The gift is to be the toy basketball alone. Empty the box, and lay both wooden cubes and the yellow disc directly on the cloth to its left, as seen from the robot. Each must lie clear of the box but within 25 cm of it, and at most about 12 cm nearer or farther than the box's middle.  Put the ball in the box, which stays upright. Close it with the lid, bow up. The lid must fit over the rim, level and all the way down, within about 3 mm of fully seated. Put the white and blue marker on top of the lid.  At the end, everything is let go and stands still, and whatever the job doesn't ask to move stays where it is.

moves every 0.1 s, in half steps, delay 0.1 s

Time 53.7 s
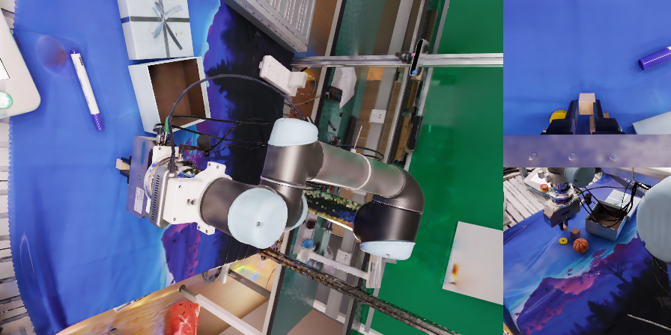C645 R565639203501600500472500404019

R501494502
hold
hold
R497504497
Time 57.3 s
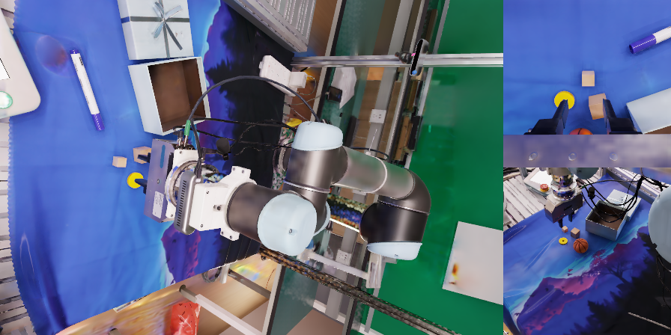C645 R569628202500600500472500404063

R508484498500500500517
R504490499500500500506
R500492500
R498494501
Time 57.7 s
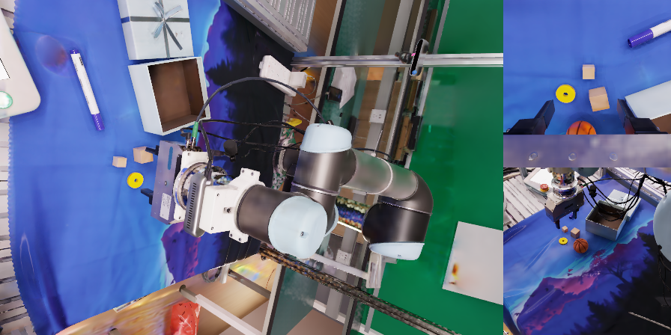C645 R570627201500600500472500404080

hold
hold
hold
hold
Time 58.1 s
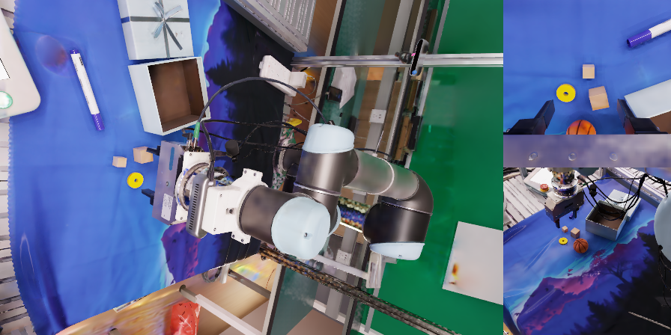C645 R570626201500600500472500404080

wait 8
R515500494
R550496479
R595492461
R636488444
R655492435
R640498441
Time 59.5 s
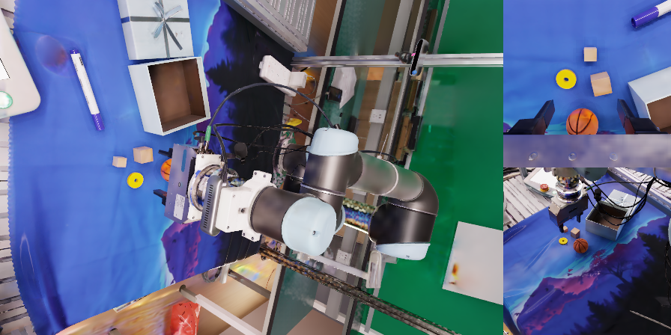C645 R582626197500600500472500404080

R602500457
R563500473
R533498485
R516498492
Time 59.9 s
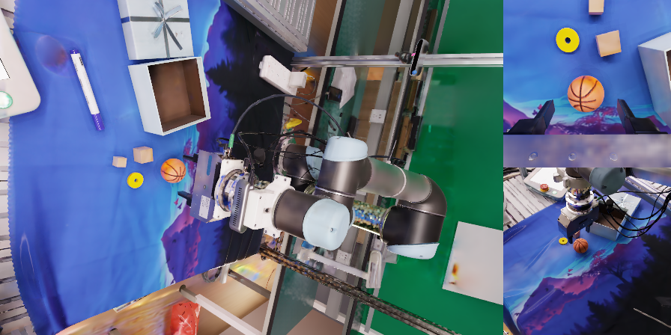C645 R593626192500600500472500404080

R507496496
R503496497
R501496498
hold
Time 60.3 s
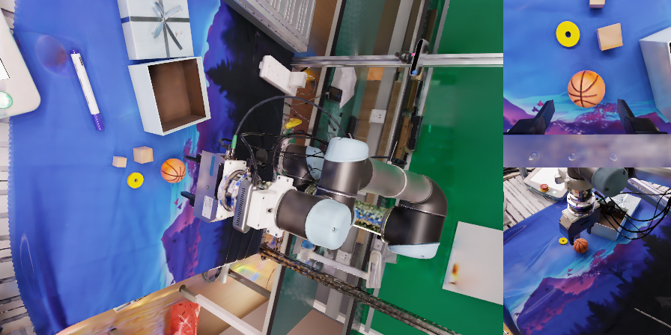C645 R595626191500600500472500404080

hold
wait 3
R498512501
R498524501
R500536500
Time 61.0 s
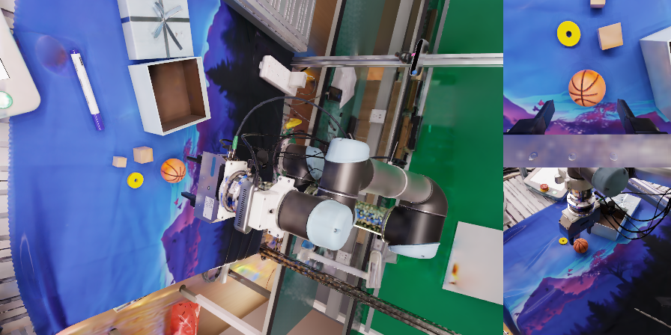C645 R594626191500600500472500404080

R502548499
R502546499
R502548499
R502548499
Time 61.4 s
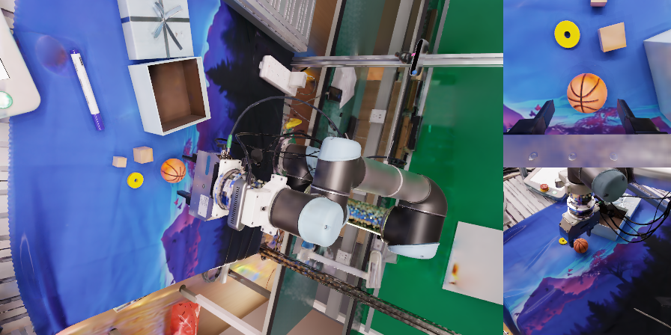C645 R594630191500600500472500404080

R502550499
R502552499
R502546499
R502534499
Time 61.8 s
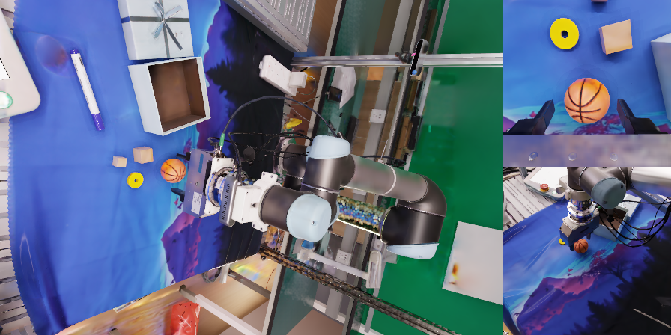C645 R594635191500600500472500404080

R500522500
R500514500
R500508500
R502506499500500500467
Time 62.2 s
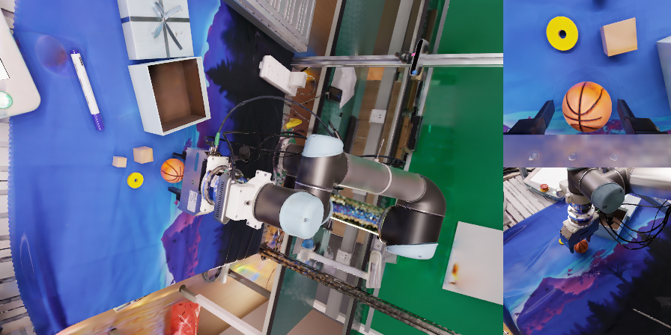C645 R594638191500600500472500404080

R502506499500500500467
R502504499500500500477
R502504499500500500493
hold
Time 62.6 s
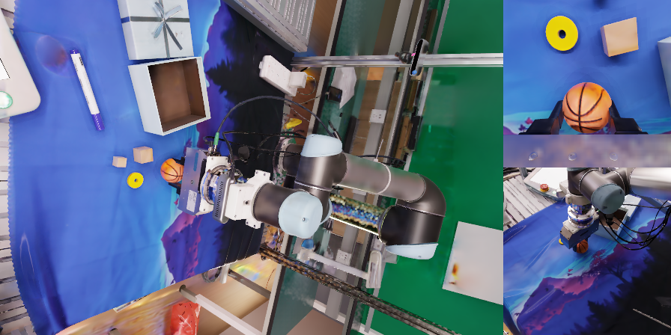C645 R594639191500600500472500404051

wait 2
R500474500499500498506
R500446500
R500406500
R497370503
R497360503
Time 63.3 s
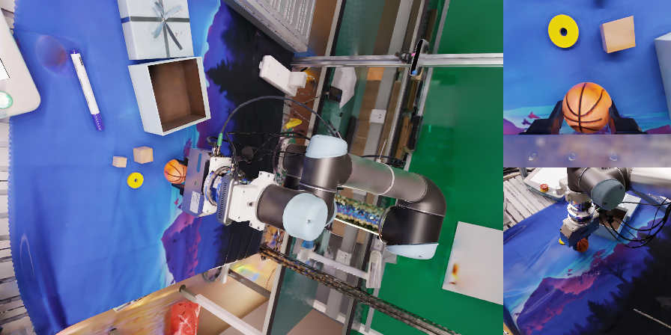C645 R595633191501600500472500404051

R499362502
R499396502
R500430500
R499458502
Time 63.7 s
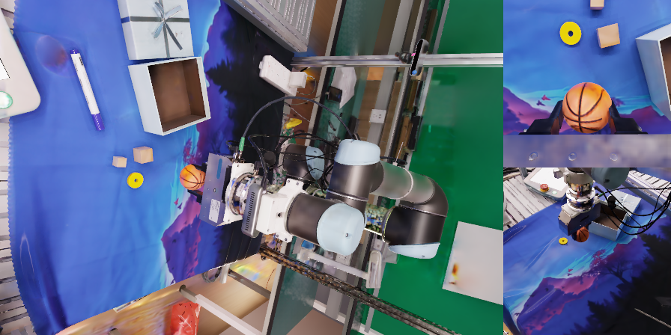C645 R595619191501600500472500404051

R499476502
R499486502
R499490502
R499492502
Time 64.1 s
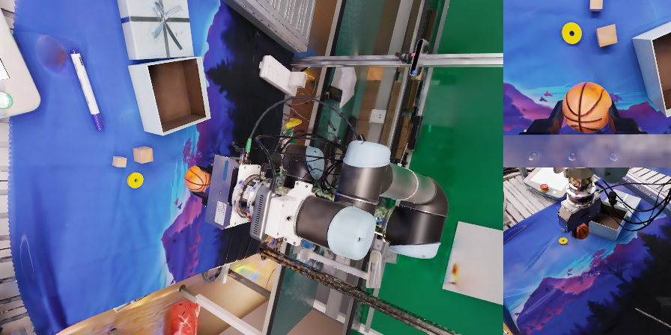C645 R595616191501600500472500404051

R499494502
hold
hold
hold
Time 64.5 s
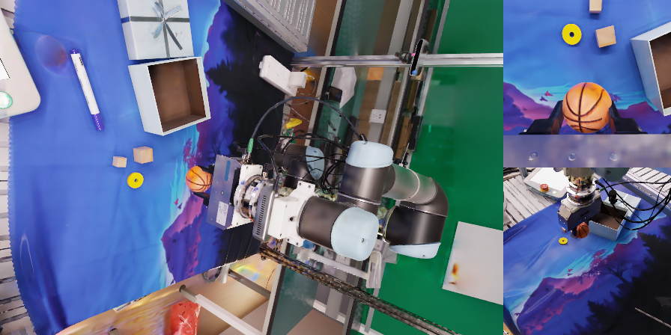C645 R595615191500600500472500404051

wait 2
R498502554500516500500
R499502680500550500500
R515502804500582500500
R517504779500574500500
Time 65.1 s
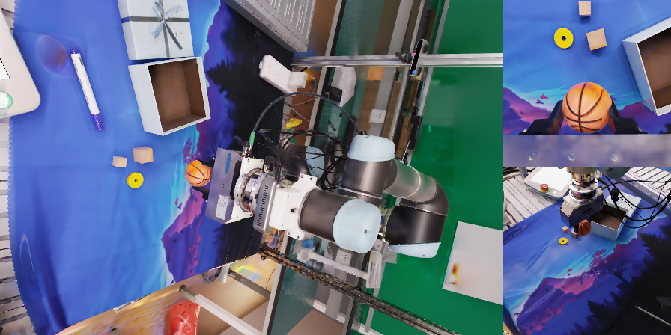C645 R594615199500600500465500406051

R519504716500558500500
R530504688500550500500
R524504624500534500500
R518504584500522500500
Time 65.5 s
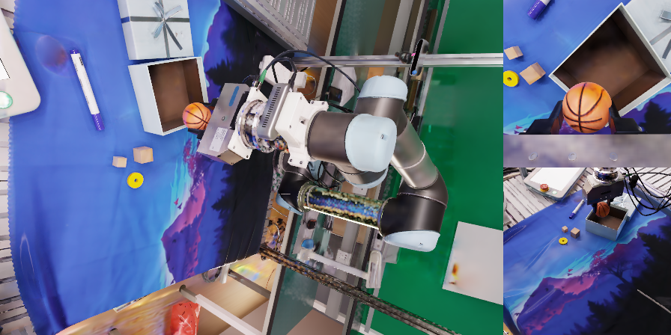C645 R597615231500600500439500420051

R511504549500514500500
R505504526500506500500
R501504512
R500502506
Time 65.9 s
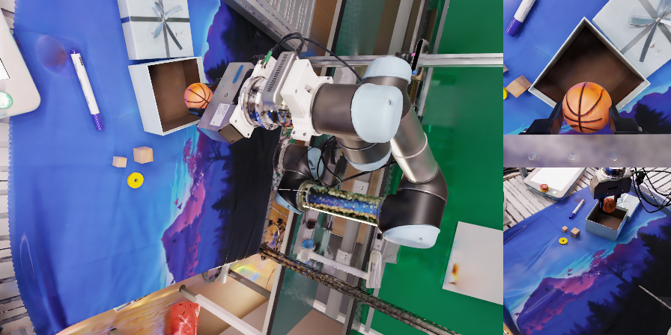C645 R598615237500600500435500424051

hold
hold
hold
hold
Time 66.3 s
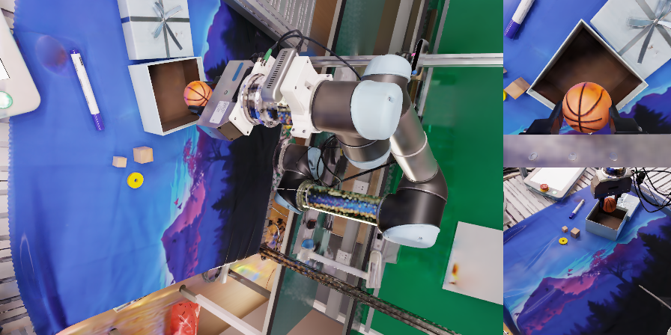C645 R598616237500600500435500424051

hold
R501512498
R501524498
R501536498
R501546498
R501540498
R501542498
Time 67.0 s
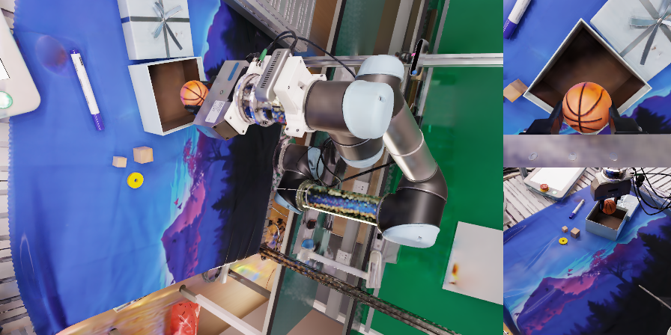C645 R598619237500600500435500424051

R501542498
R501546498
R501548498
R501550498
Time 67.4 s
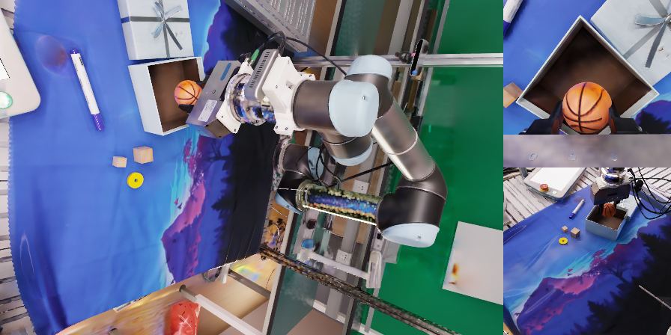C645 R598625237500600500435500424051

R501552498
R501548498
R501548498
R501548498
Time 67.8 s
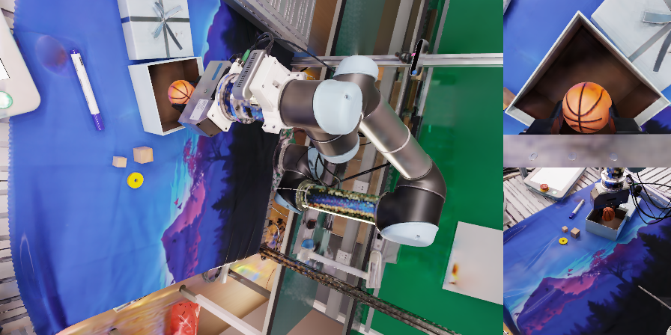C645 R598630237500600500435500424051

R501550498
R501550498
R501542498
R501530498
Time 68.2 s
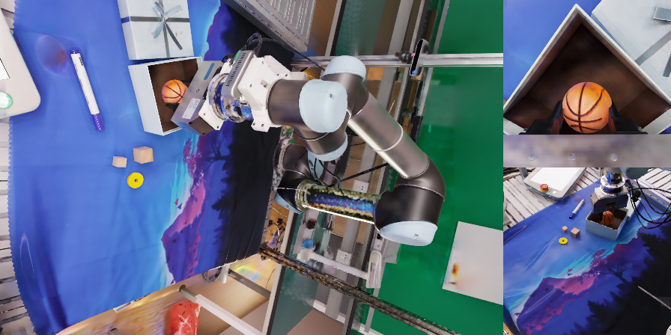C645 R598635237500600500435500424051

R501518498
R501510498
R501506498
R501504498499500498523
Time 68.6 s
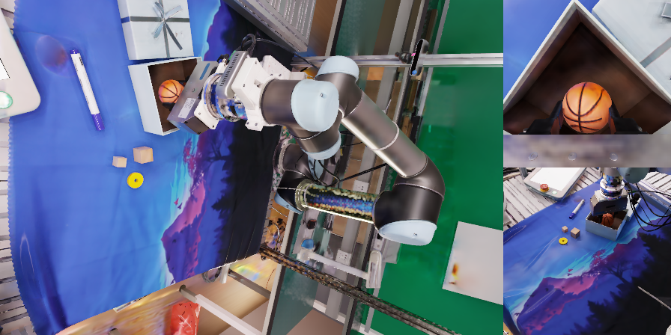C645 R598638237500600500435500424051

R501502498499500498523
R499500498500500500516
hold
hold
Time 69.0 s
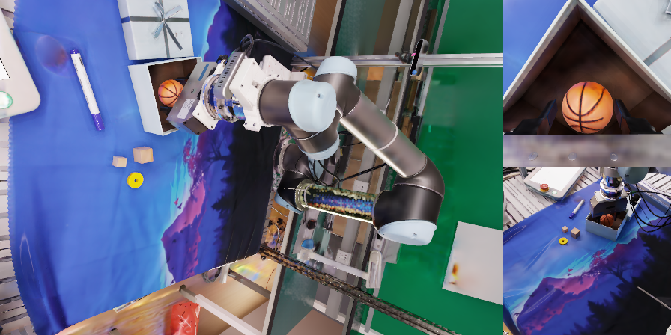C645 R598639237500600500435500424073

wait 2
R498470501
R500444500
R500406506
R499378513
R499362537
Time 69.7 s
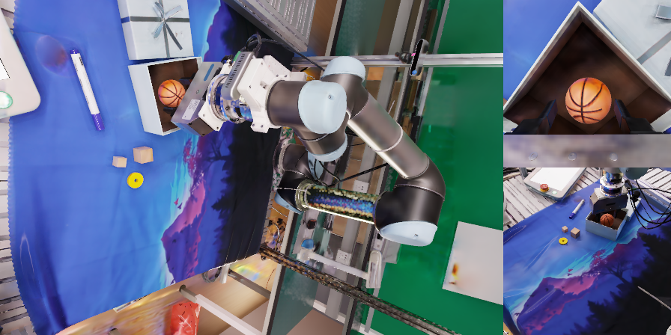C645 R598633237500600500435500424073

R499356558
R499368568
R500382570
R501416553499500498460
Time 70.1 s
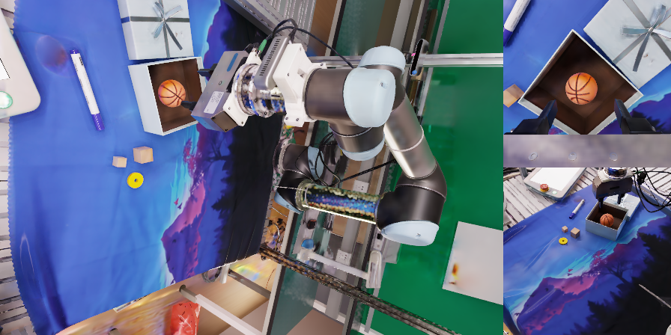C645 R597616243500600500435500424073

R501450537499500498460
R501474520499500498465
R501488512499500498484
R502496508500500500494
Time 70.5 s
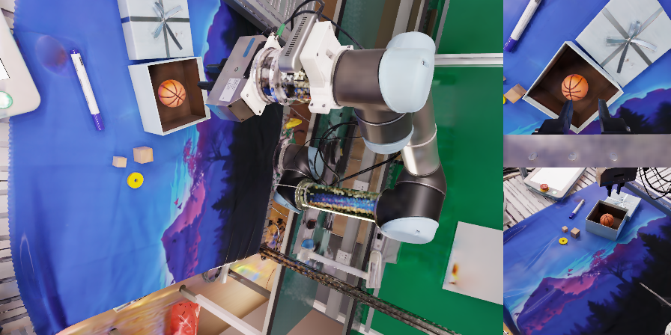C645 R597608247500600500435500424030

R503500505
R503502503
hold
hold
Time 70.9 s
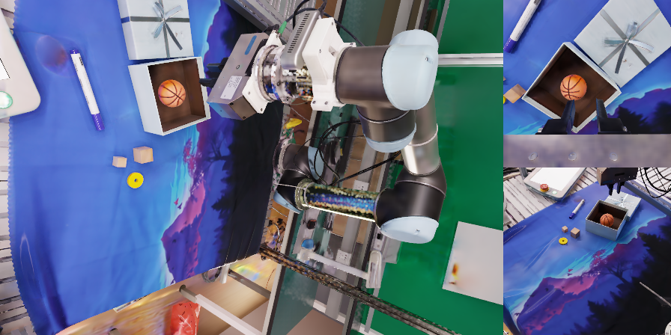C645 R597608248500600500435500424027

hold
hold
hold
hold
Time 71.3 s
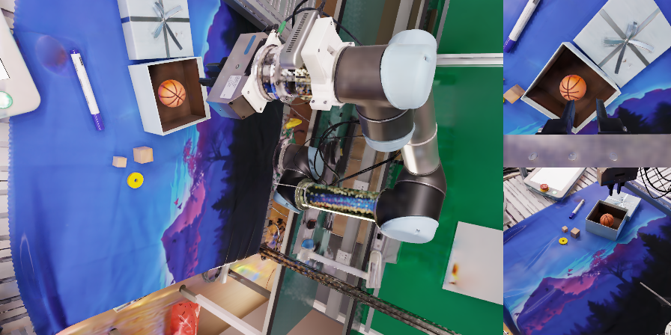C645 R598608248500600500435500424027

R496510516500508500500
R490542556500526500500
R486584607500548500500
R486626654500568500500
R491644672500578500500
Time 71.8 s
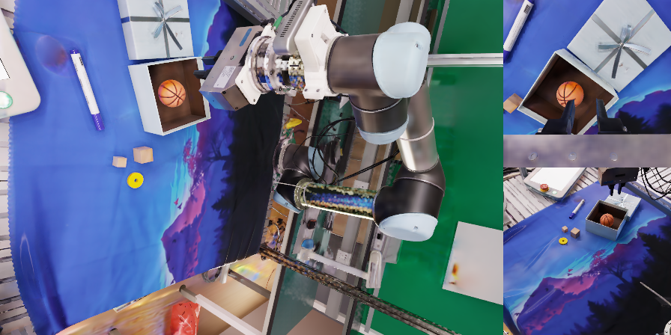C645 R597612254500600500428500430027

R497632654500570500500
R500598612500550500500
R502562570500532500500
R502534539499516498500
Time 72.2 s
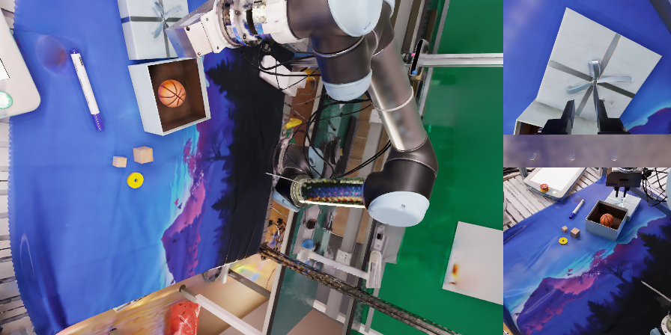C645 R596628273500600500411500454027

R501518518499508498500
R501510510
R502506506
R501504502
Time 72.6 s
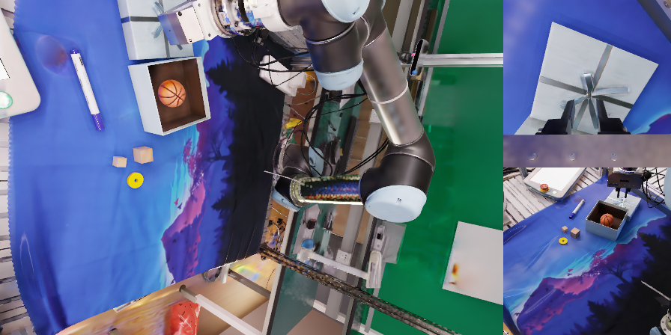C645 R596630275500600500409500458027

hold
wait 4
R499510498
R499522498
R499534498
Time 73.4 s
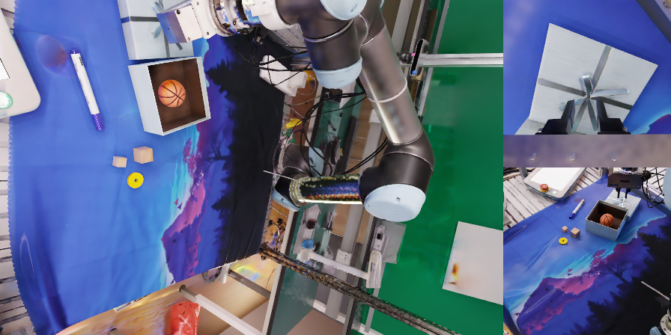C645 R596631275501600500409501458027

R499540498
R499532498
R500524500
R500514500
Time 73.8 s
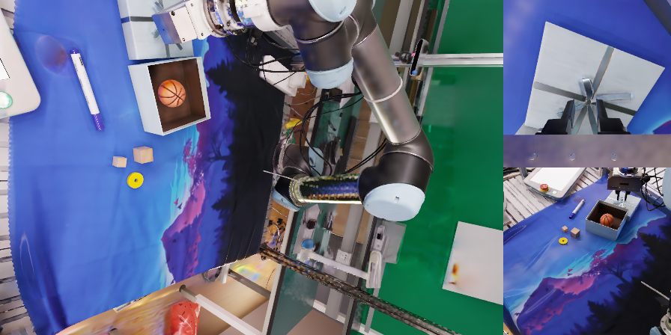C645 R596635275501600500409501458027

R500508500
R500504500
hold
R499502498498500501474
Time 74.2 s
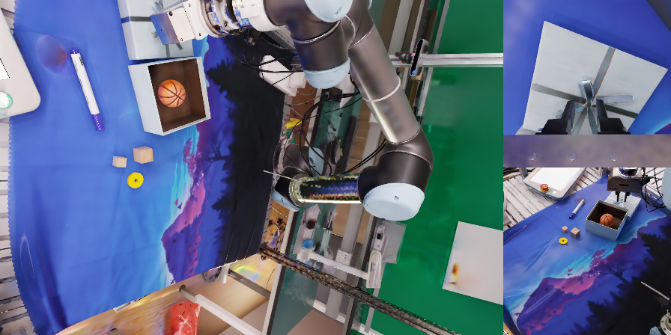C645 R596636275501600500409501458027

R499502498498500501474
R499502498500500500484
R500500500500500500494
R500500500500500500494
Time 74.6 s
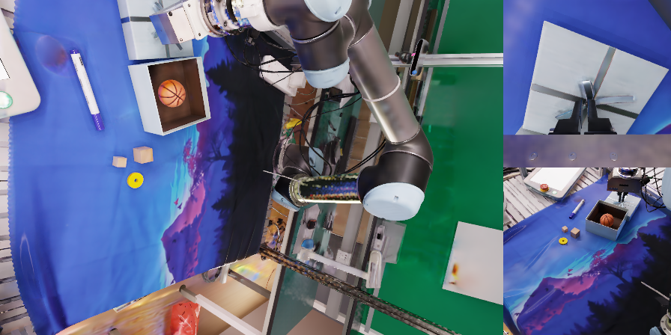C645 R596636275500600500409500458007

R500500500500500500494
R501474504
R500448508
R500408508
R500372508
R500362506
R501364504
